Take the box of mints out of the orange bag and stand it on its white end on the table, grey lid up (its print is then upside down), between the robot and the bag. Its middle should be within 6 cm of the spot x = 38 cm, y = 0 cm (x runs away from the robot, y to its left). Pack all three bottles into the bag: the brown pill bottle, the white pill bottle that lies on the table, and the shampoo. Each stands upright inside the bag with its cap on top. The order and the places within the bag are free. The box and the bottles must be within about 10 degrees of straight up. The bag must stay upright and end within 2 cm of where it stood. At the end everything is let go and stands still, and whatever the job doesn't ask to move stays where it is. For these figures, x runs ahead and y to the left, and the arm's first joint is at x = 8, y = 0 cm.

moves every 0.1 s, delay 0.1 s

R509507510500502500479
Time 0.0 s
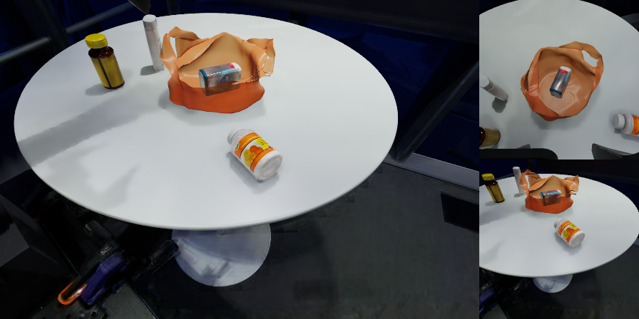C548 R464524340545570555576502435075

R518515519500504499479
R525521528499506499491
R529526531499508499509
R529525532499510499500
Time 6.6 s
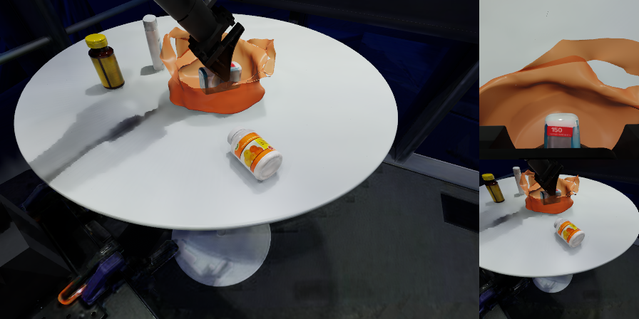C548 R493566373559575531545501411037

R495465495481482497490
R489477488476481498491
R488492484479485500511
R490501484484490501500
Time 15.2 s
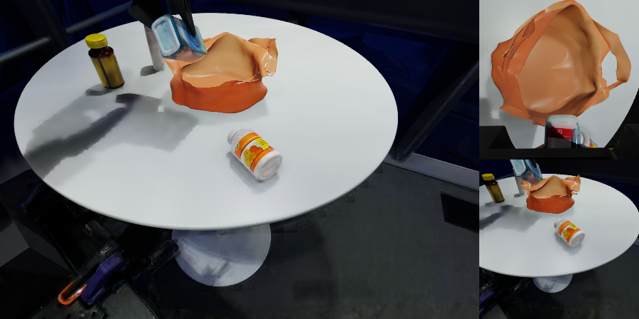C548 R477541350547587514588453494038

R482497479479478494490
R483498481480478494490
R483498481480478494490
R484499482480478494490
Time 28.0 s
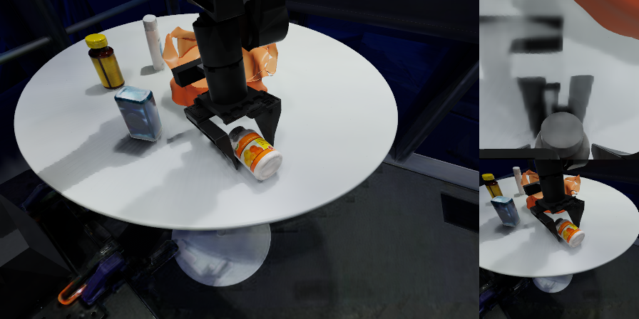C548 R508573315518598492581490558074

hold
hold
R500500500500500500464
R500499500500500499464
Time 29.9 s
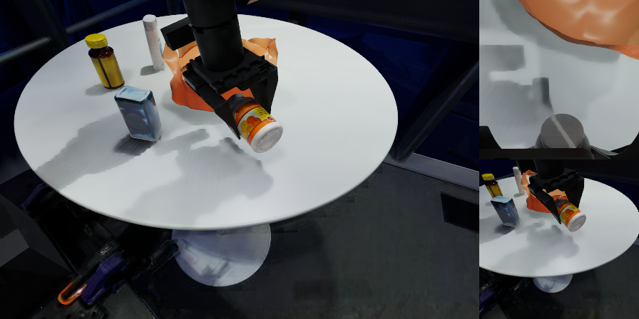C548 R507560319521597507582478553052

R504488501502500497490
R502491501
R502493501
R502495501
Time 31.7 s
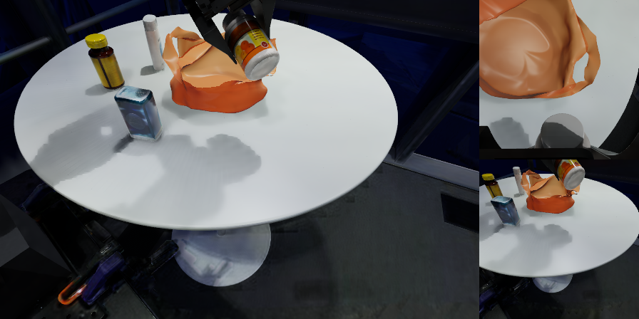C548 R505537340531583546585454525052

R487498552530505508490
R488499553530505509490
R490501553530505510490
R490501553530505510490
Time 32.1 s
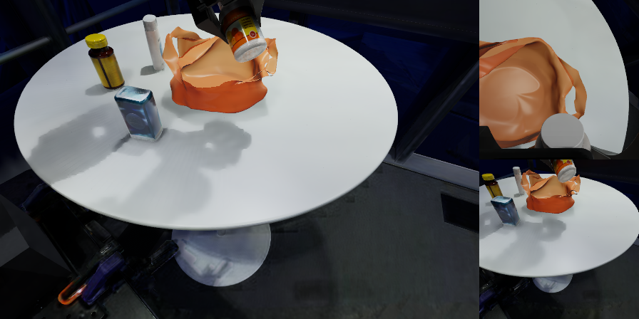C548 R502536353530570564589455506052

R490504553530504511490
R490507552530504512490
R491513551530503513490
R491520550529503514490
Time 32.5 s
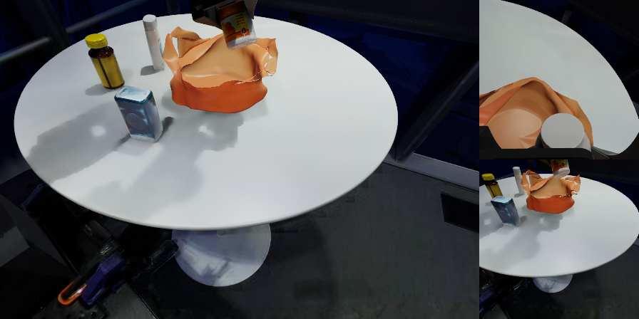C548 R500536365530553579593464489052

R492532547528502516490
R492539544527502518490
R492545535524502518490
R493543528521502516490
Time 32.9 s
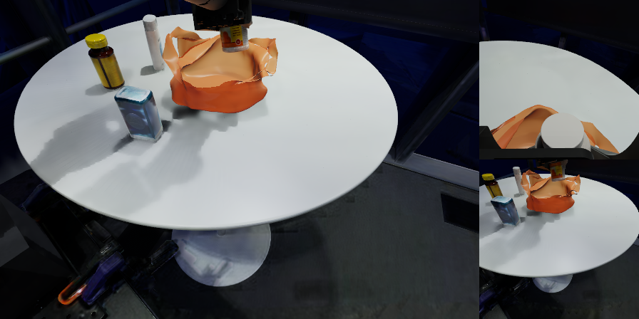C548 R498544377528536589596483477052

R493537521518501513490
R493531516514500508490
R493526512510499504490
R493525508506498502490
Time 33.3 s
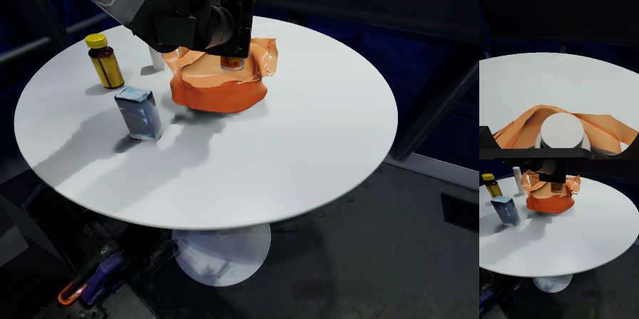C548 R498555381528526593596498472052

R493526506504498502490
R491528504502498502490
R490529503500498503490
R490530501499498503490
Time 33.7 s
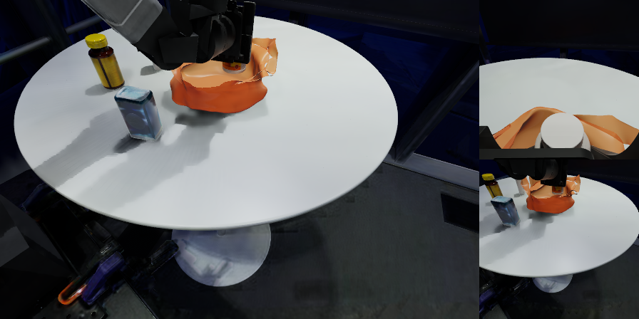C548 R499557383528521594596499472052

R490530502499498503490
R490531501499498503490
R489532501499498504490
R489529500499498504490
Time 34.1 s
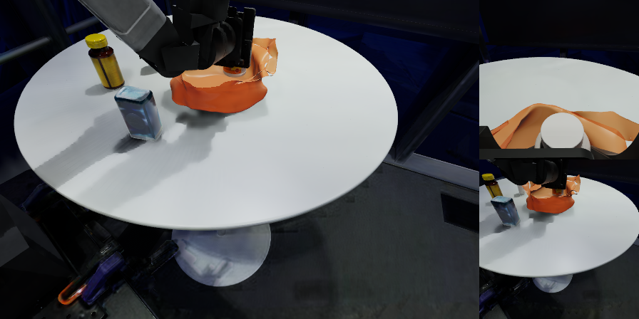C548 R499559383528520594596498472052

R489525500499498504490
R489522500499498503490
R490522500498498503490
R490523500498498503490
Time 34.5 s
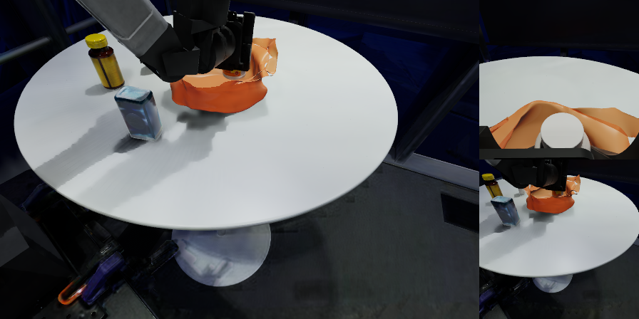C548 R499560383528520594596499472052

R490522500498498504490
R492515501499499503490
R495505502
R497500502
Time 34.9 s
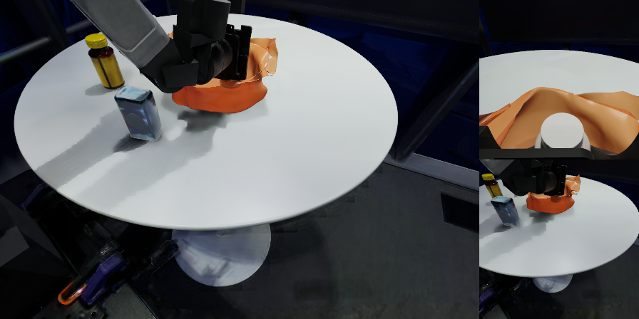C548 R497566382526522594596501473052

hold
hold
hold
hold
R501501499499500500519
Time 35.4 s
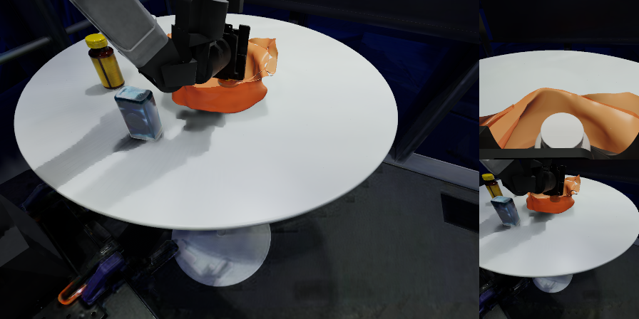C548 R496566383526521594596502473052

R501501499499500500519
R501501499499500500516
hold
hold
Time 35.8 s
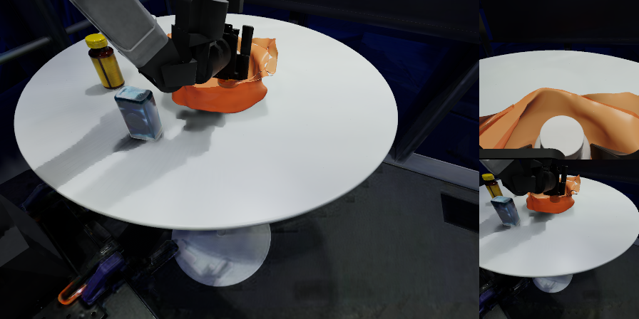C548 R496566383526521594596502473069

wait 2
R501488499
R501475499
R500460499499498499500
R502443501501497496500
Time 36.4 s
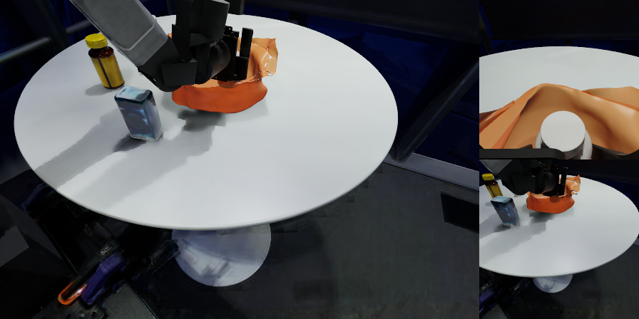C548 R495566382525525594596504474069

R497431505500491492481
R490429507497487490481
R473439508492483491491
R459449508488482492509
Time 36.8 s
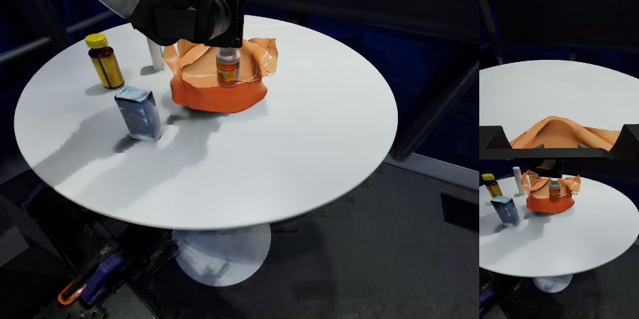C548 R495548384519523595598497481047

R447468508485483495500
R442483507483485498500
R448493502483488499500
R453500497482491501500
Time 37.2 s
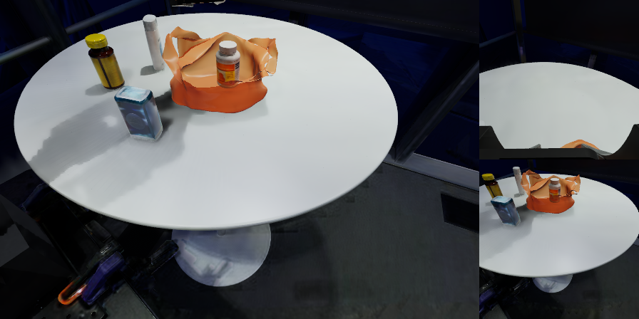C548 R481536389504533594599490499049

R456500494482494500500
R461497493483496500500
R462499491483496500500
R467500490484497501500
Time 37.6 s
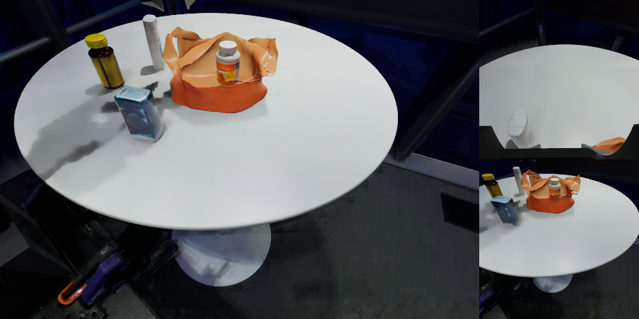C548 R466539390493549587599494511049

R472502488485498501500
R482499489489500500500
R487499491492500499500
R490499493494500499500
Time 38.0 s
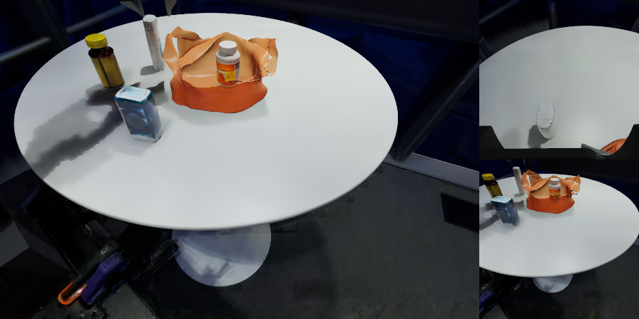C548 R457542387488561579599500515049

R490498495496500499500
R490497497497500499500
R491497497497500499500
R494496497
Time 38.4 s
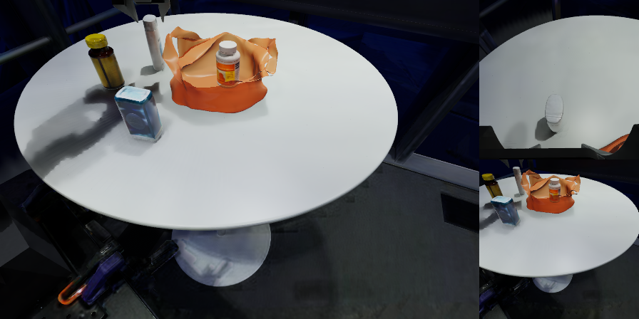C548 R453544386486565575599502516049

R496497498
R496499499
R495500500
R495501500
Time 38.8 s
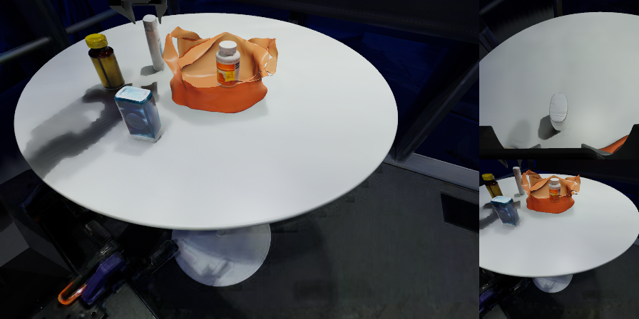C548 R452545386486566574599502517049

R497500500
R500497501
R501495502501502498500
R501494502501502498500
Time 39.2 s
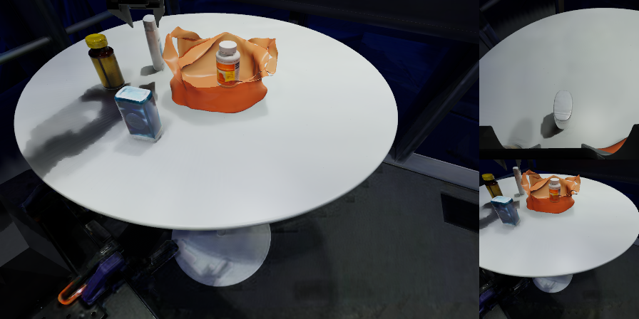C548 R451547385485567573598503518049

R501494502501502498500
R500494502
R500494502
R501494501
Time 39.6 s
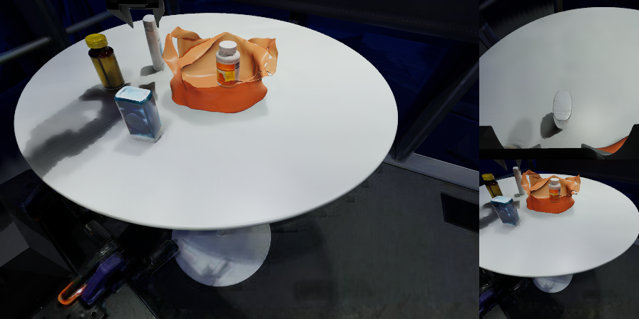C548 R451547385486567573599502517049

R501494501
R501494500
R500496500
R500498500
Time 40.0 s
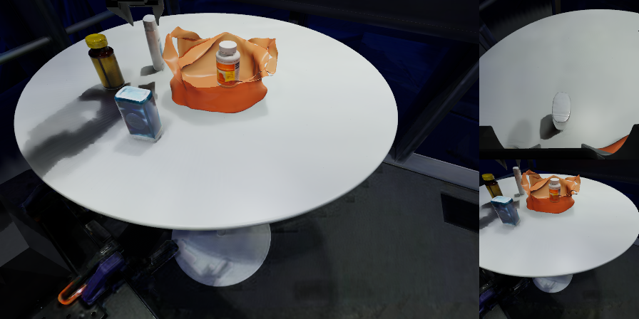C548 R451546386488567573599501516049

hold
hold
hold
R500502499
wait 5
R498511511502501501500
R496520523505502501500
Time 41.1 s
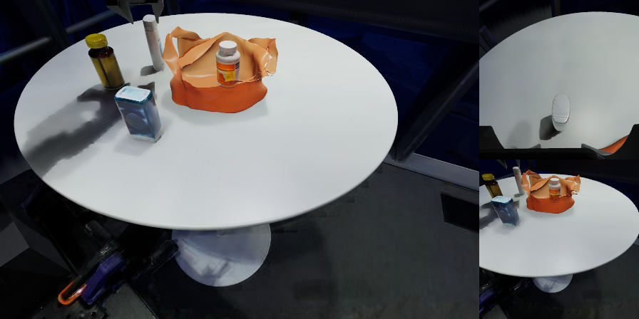C548 R451545386488566574599500516049

R495525529506502501500
R495530533504502501500
R497531533502502501500
R500525528
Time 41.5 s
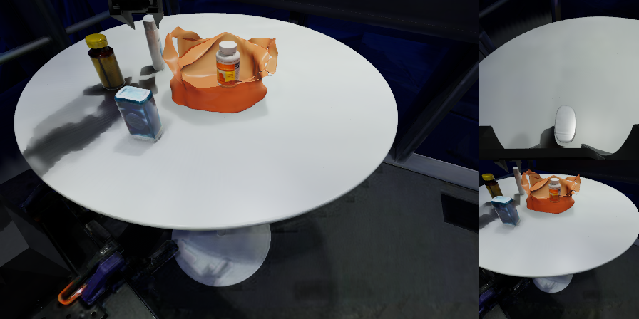C548 R449551393488563577599501515049

R502518523
R504507518
R506500515503502499500
R505497513503501499500
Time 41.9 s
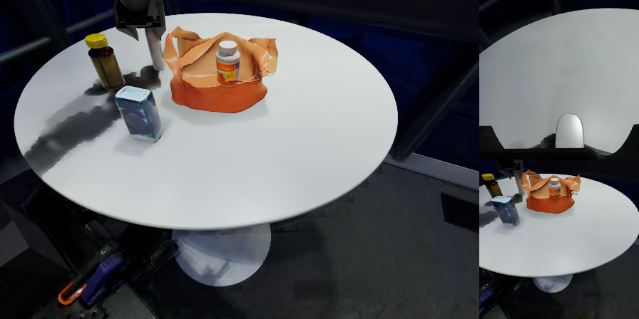C548 R447558396488564576599502515049

R504498511
R504500509
R503500509
R503501507
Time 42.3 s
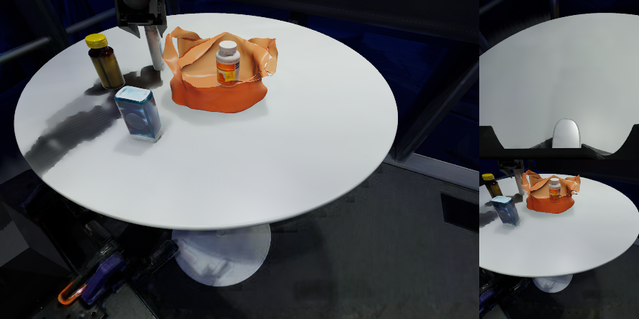C548 R448557398488562577599501514049

R501501504
R500502501500501500463
R500501500499500500463
R500500500500500500476
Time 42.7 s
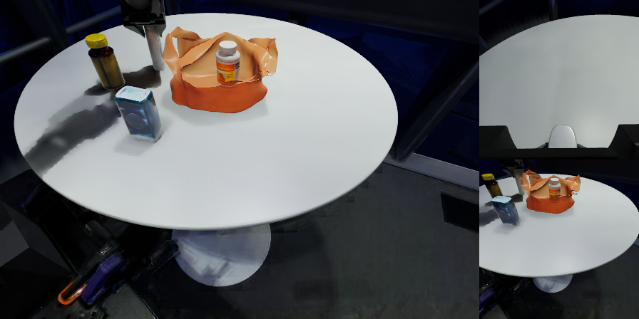C548 R449557399489562578599501514031

R500500500500500500487
R500500499499500500487
R499500499500500500487
R500484499
R499468499
R503446497500504500490
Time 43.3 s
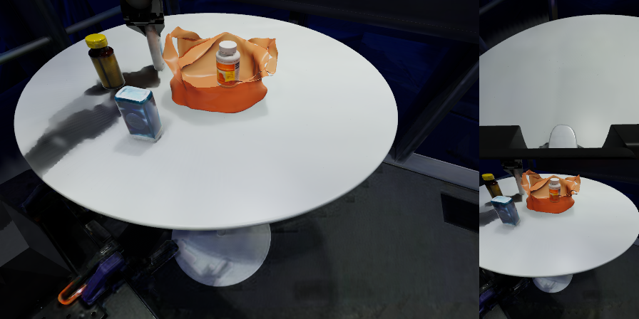C548 R449556399489562577599501513026

R508429495502508500490
R506440493503507500490
R502457491503505500490
R500476490501503500490
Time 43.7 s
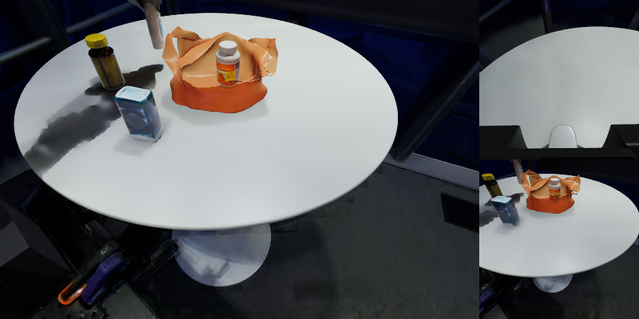C548 R451542401493562579600501508026

R500489491
R500490493
R500487495
R501486497
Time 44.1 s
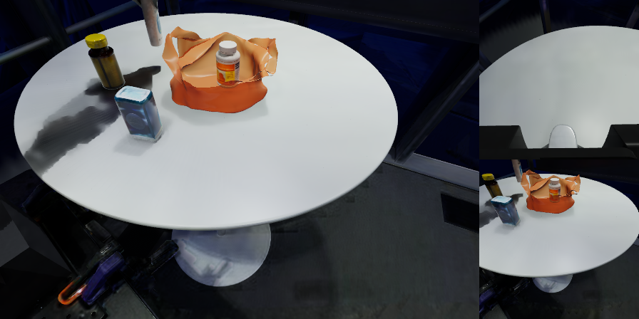C548 R451542399494563577600502507026

R501486498503501499490
R501488499503500499490
R501493500
hold
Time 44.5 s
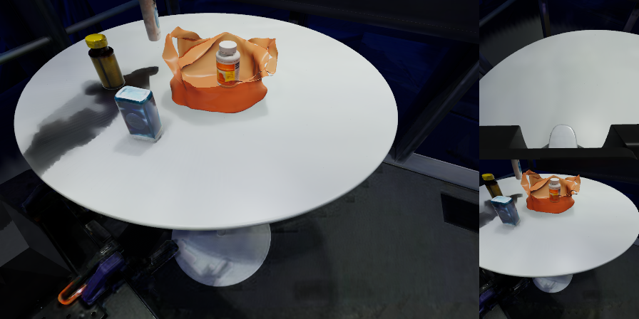C548 R450538399494562579600501506026

R500503501
R500503501
R500503501
R500503501
R500502502
R500503502
R500503501
R500502501
R500502501
R509484494499501500490
R519465487498503499490
R531452478496509498490
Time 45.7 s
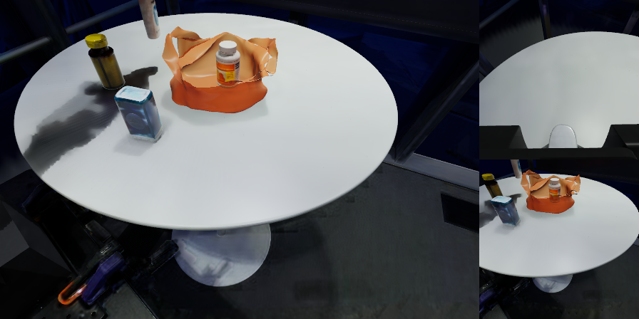C548 R451535398494561579600501506026

R539450470493514496490
R538469463490517497490
R534487459487517499490
R531500459487516501490
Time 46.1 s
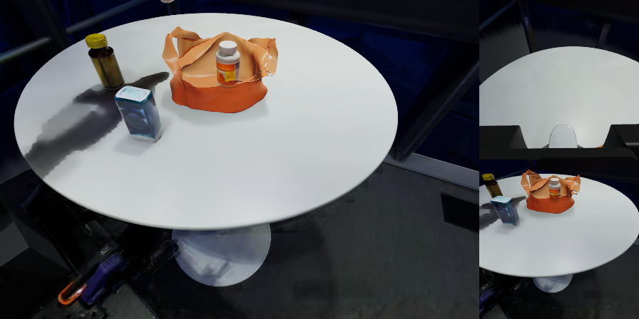C548 R463517394507559580600496494026

R532505459488516501490
R536505462491517500490
R537505463493517499490
R537508465495517499490
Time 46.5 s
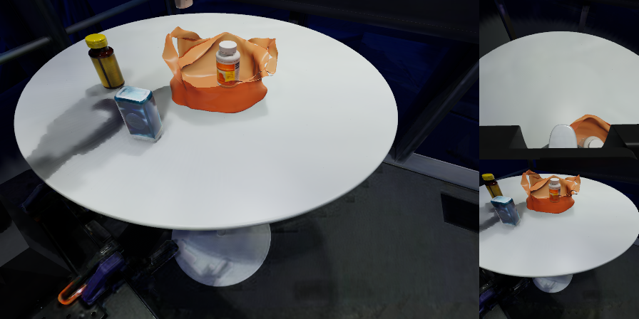C548 R474517384518566573598494480026

R537511467497516499490
R535515468498516500490
R534518471500516499490
R534518475503516498490
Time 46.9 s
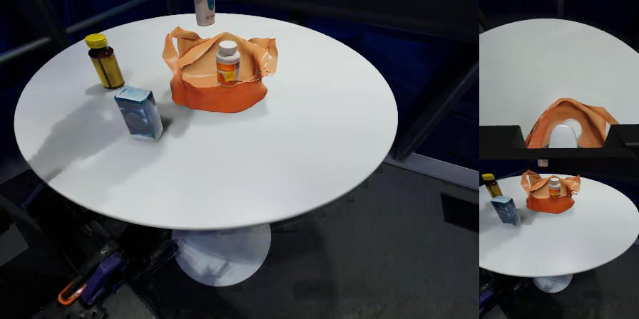C548 R486522375528569567594494466026

R533516479504516497490
R530519483506516497490
R529521487508517497490
R525523489508516498490
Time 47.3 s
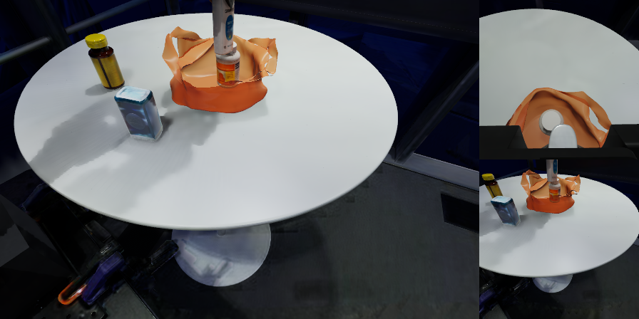C548 R495533368537569563588496453026

R520526493509515498490
R516525497509513497490
R512525499508512497490
R510516500507510497490
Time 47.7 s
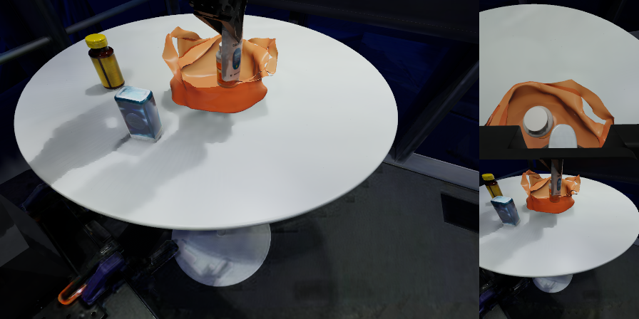C548 R498545365542567561582500443026

R510511501506507496490
R509510501504505496490
R507514500502504497490
R505516498501504499490
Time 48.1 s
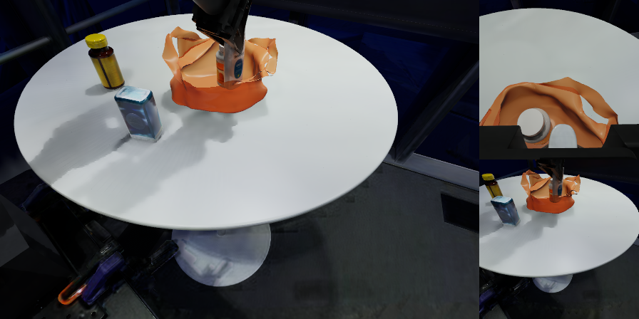C548 R499549366546562563580501440026

R504518497500504500490
R503519496499503500490
R502520496498503501490
R502521495498503501490
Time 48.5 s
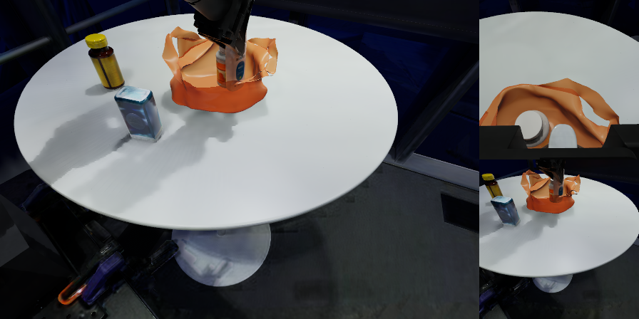C548 R500551367548560564579501439026

R502521495498503501490
R502520495498503501490
R501517495498503501490
R501514495498503501490
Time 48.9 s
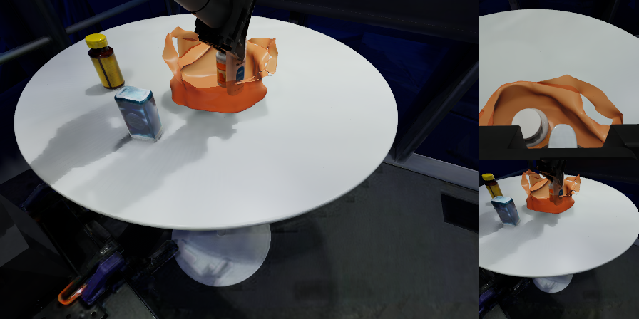C548 R500554367548560564579501439026

R501512495498503501490
R501512495498503501490
R501512494498503501490
R500512495498503502490
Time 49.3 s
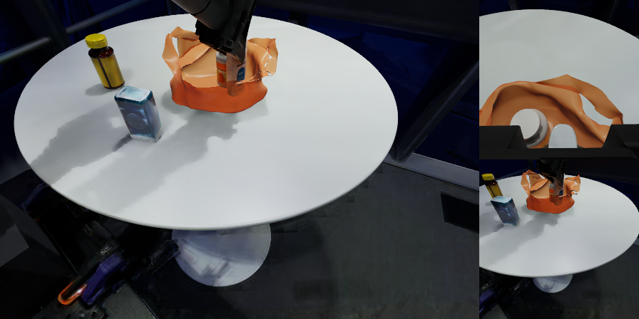C548 R500554367549560564579501439026

R500509496498502502490
R501504498
R500503498
R500503498
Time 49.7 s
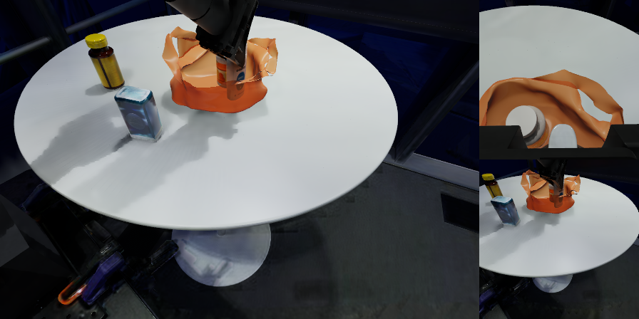C548 R500556366549561562578501437026

R500503498
R500503498
R500503498
R500503498
R500503498
R500503498
R500502498
R500502498
R500502498499500500519
R499502498499500500519
R499502499499500500517
R498498501
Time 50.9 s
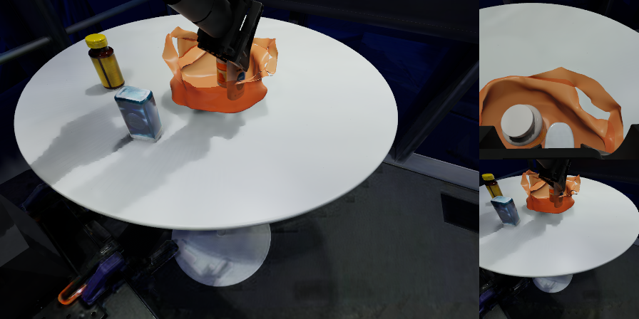C548 R501558365549562561577501436046

R498495503
R498494503
R498494503
R492487494
R486479486
R475469478501501501500
R467460477502503502500
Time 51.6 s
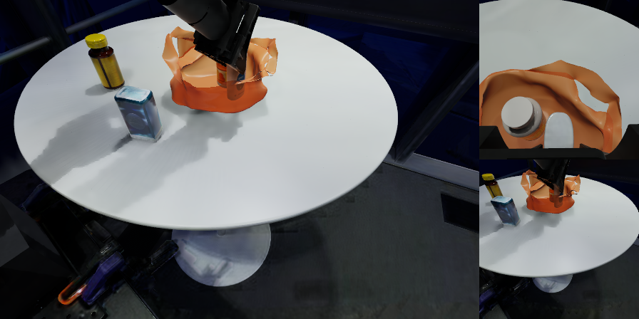C548 R498557362549563560577501436044

R462462483502507505526
R458471488501509508526
R453482493500511512514
R462494494499509511500
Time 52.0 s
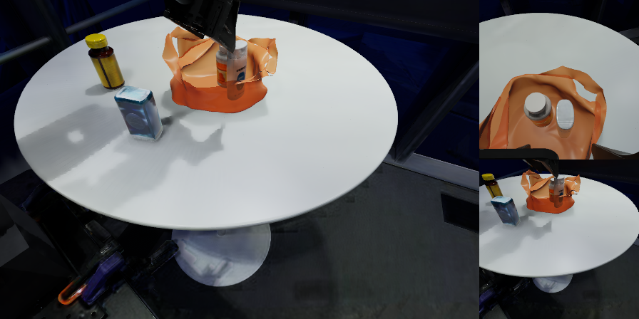C548 R490543358552562560574503433072

R462495495498510511500
R462493496498511511500
R455488500498512511500
R465485501500510508500
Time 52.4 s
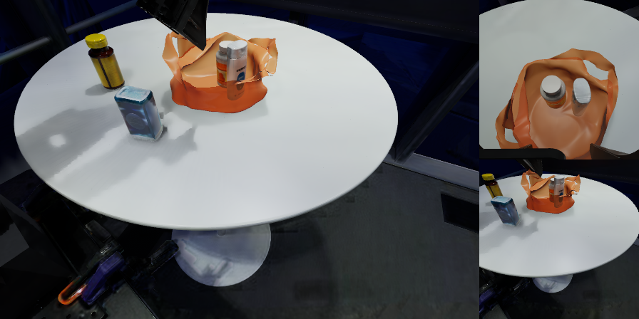C548 R478542357549569553568508427069

R467481503500511507500
R466482503499512506500
R459483505498512507500
R464486504499510506500
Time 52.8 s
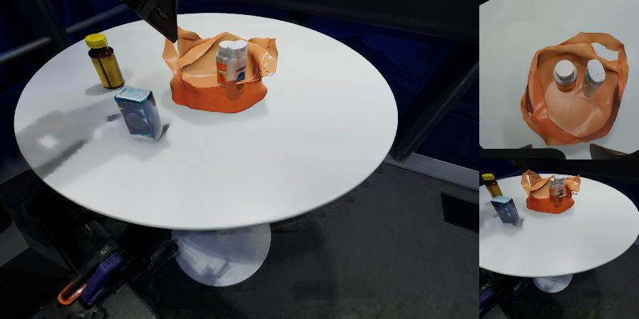C548 R466539359548574547562510422069

R466489502498510506500
R465492501497511506500
R460492504496512507500
R465495506497509506500
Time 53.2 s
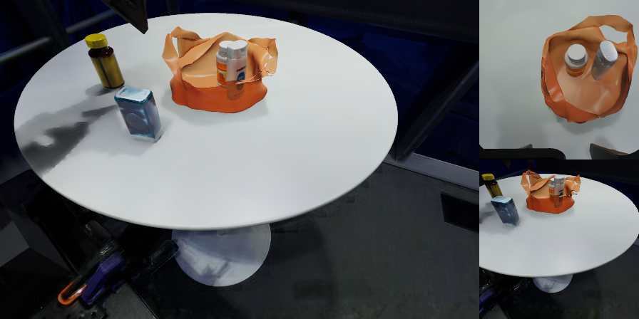C548 R454537361546578542557510418069

R466501505495509506500
R466507503493510506500
R460508505492509506500
R466505505494507505500
